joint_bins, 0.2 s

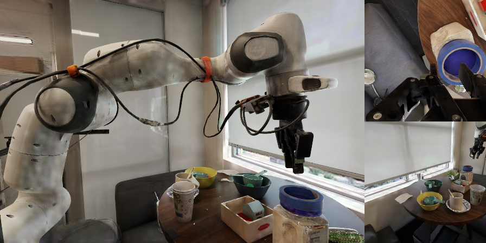R joints -27 17 1 -70 -2 92 9, 592 -292 263, 8 -5 -100, 56 83 0, 36. Camera 169 -554 402, 44 90 -6, 90 -44 -2

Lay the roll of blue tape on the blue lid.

128 128 128 128 128 128 128 102
